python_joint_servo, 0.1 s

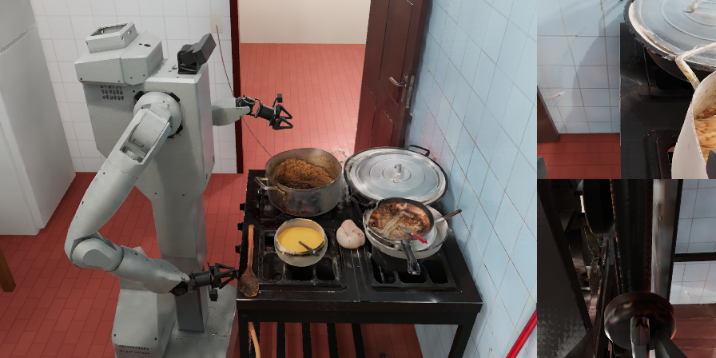R joints 35 -30 30 87 -111 9 53, 231 -162 -81, 94 33 4, 2 6 -100, 35. L joints -36 20 34 -133 33 37 5, 408 466 261, 93 7 -37, 8 -100 0, 89. Camera 507 -1541 1320, -8 82 -56, 100 10 0
right.servo_j([0.619, -0.529, 0.531, 1.518, -1.929, 0.165, 0.917])
right.gripper.move(0.035)
left.servo_j([-0.630, 0.347, 0.593, -2.316, 0.571, 0.653, 0.095])
left.gripper.move(0.089)

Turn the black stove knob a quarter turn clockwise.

right.servo_j([0.619, -0.530, 0.529, 1.516, -1.927, 0.169, 0.895])
right.gripper.move(0.036)
